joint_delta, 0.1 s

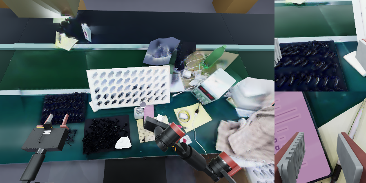R joints 134 -97 -138 -83 4 106 69, 439 -114 66, 42 -13 -90, -37 -93 -4, 30. L joints -50 -88 105 -141 28 35 -20, 438 413 178, 93 2 -37, 1 -100 -3, 70. Torso joints 573. Base. Head 0 54. Camera 339 37 784, 37 -4 -93, 0 -100 5

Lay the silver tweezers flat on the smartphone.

R499494500507486510523501 B500500500 E500499
